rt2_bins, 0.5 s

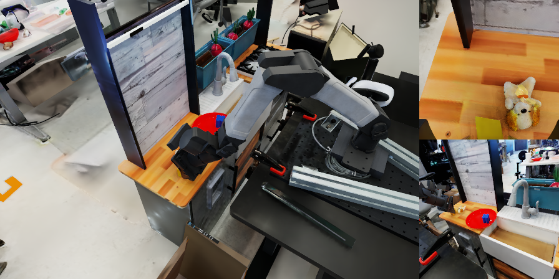R 443 265 131, 69 7 -72, 10 -99 1, 45. Camera 90 680 880, 37 -57 -74, -84 -54 0

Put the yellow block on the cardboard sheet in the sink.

0 128 128 127 127 129 128 100
